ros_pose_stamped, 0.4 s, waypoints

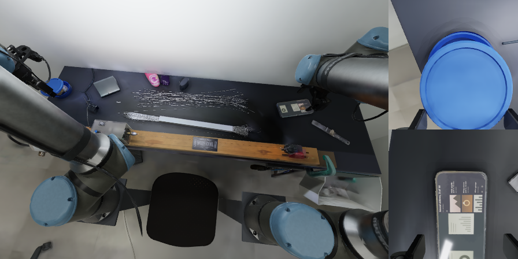R 479 -481 65, 0 0 -100, -97 -26 0, 87. L 408 662 55, 0 0 -100, -33 -95 0, 85. Camera 49 -38 671, 38 3 -93, 10 -99 1
right_pose: {position: {x: 0.4794, y: -0.4807, z: 0.0647}, orientation: {x: -0.793, y: 0.609, z: -0.001, w: 0.002}}
right_gripper: {position: 0.0873}
left_pose: {position: {x: 0.4083, y: 0.6620, z: 0.0546}, orientation: {x: -0.986, y: 0.165, z: 0.000, w: 0.000}}
left_gripper: {position: 0.0853}

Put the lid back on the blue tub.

right_pose: {position: {x: 0.4794, y: -0.4806, z: 0.0647}, orientation: {x: -0.793, y: 0.609, z: -0.001, w: 0.002}}
right_gripper: {position: 0.0876}
left_pose: {position: {x: 0.4239, y: 0.6575, z: 0.0410}, orientation: {x: -0.986, y: 0.165, z: -0.001, w: 0.002}}
left_gripper: {position: 0.0702}
